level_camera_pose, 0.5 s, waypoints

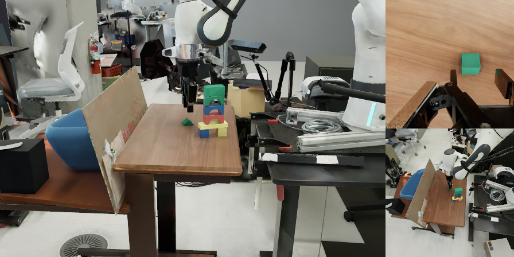R -14 366 1235, 1 100 1, 24 1 -97, 54. Camera 428, 0 34 94, 100 0 0
R497591559501600501524501403054

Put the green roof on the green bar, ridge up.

R496598559500600501525500403055
